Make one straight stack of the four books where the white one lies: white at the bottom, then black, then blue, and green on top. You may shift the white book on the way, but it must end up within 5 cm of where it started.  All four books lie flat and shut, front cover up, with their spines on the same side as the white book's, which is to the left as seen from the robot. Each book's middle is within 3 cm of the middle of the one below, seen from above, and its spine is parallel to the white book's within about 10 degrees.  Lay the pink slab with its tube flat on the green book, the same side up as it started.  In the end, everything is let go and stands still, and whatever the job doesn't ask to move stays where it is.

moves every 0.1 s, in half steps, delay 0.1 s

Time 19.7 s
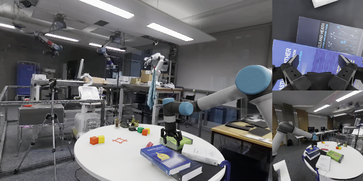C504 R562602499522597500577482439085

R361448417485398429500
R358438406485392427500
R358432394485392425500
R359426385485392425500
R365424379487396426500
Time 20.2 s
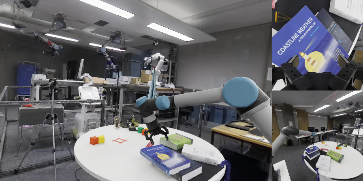C504 R541593486553584514585448487085

R375426379487402430500
R389432382489412436500
R406440394492424442500
R424452409494438452500
R443466430495454464500
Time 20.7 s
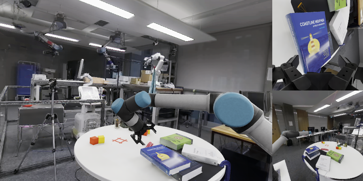C504 R524582470566565538560424525085

R464480453497470476500
R479492471497482486500
R489500484500490492500
R494504492500496496500
R498504494
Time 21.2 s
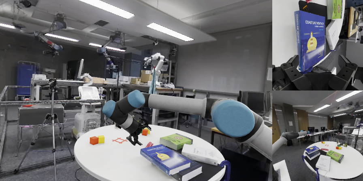C504 R520579465567559546549419533085

R498506496
R500504496
R500504498
hold
hold
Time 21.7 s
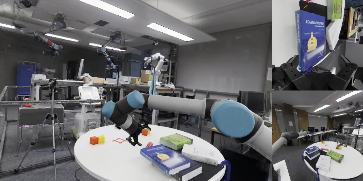C504 R520579464567559546548419533085

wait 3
R506522506504500494500
R519576517511504480500
R539644530523504463500
R556700540532504451500
R564724544538500444500
R558700538532496453500
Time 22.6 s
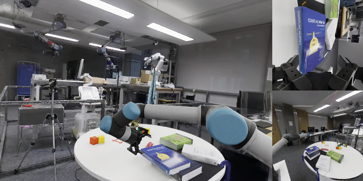C504 R523593467574546549538411525085

R543644526523496465500
R527588517513496479500
R516548511508498490500
R508522508504498494500
R506510506
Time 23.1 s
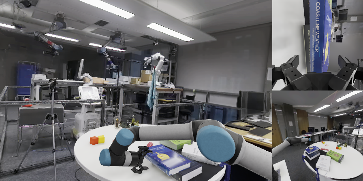C504 R529614470580526554522404515085

R504506504
R502504502
R502502502
hold
hold
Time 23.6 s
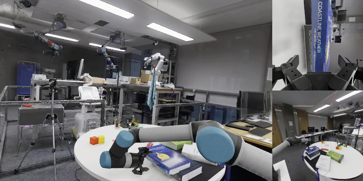C504 R530615471580525555521403515085

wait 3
R508498506
R518500511
R529498519
R535496525
R537496527
R537494527
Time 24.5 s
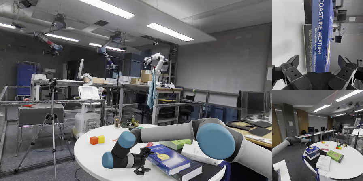C504 R533616473580525555520403515085

R537494527
R537494529
R537494529
R537494529
R539494528
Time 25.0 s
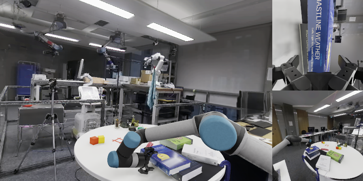C504 R539617477580525555520403515085

R537494529
R527492521
R517492515
R508492510
R504492506
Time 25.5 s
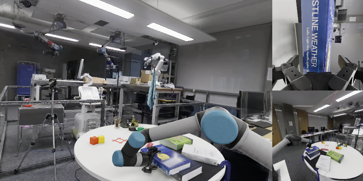C504 R544617480580525555520403515085

R500490504
R500490502
R498490500500500502460
R498492500500500502460
R498496500500500502460
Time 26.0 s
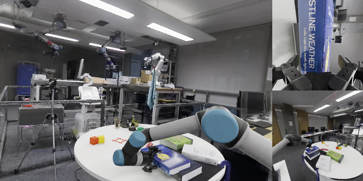C504 R544616481580525555521403515085

hold
R500502500500500500460
R500502500500500500460
R500502498500500500460
R500502498500500500460
